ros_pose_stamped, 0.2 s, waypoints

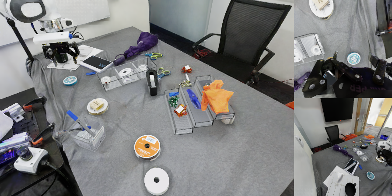R 368 106 171, -5 -3 -100, -90 43 3, 88. Camera 284 -741 613, 39 62 -68, 82 -58 -5
pose: {position: {x: 0.3681, y: 0.1063, z: 0.1713}, orientation: {x: 0.533, y: -0.846, z: 0.001, w: 0.030}}
gripper: {position: 0.0884}

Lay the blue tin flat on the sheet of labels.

pose: {position: {x: 0.3701, y: 0.1386, z: 0.1467}, orientation: {x: 0.599, y: -0.801, z: -0.001, w: 0.018}}
